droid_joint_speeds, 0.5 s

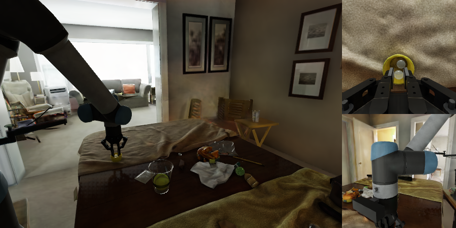R joints -157 -67 118 -141 -90 -44, 419 327 56, 0 0 -100, 92 -39 0, 17. Camera 126 -455 478, 63 73 -26, 76 -65 -1

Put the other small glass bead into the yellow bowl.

[0.00, -0.03, -0.01, 0.04, 0.00, 0.00, 0.63]
